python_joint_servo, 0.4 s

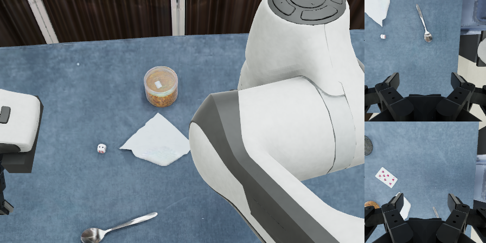R joints 5 -24 14 -145 6 122 63, 386 -110 273, 0 -1 -100, -100 5 0, 72. L joints 1 -40 0 -154 1 112 45, 328 257 301, -3 1 -100, -100 0 3, 85. Camera 119 5 868, 47 0 -88, -1 -100 0
right.servo_j([0.094, -0.412, 0.245, -2.537, 0.110, 2.133, 1.095])
right.gripper.move(0.072)
left.servo_j([0.020, -0.694, -0.002, -2.681, 0.014, 1.963, 0.791])
left.gripper.move(0.085)

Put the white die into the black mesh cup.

right.servo_j([0.111, -0.249, 0.326, -2.426, 0.104, 2.185, 1.222])
right.gripper.move(0.071)
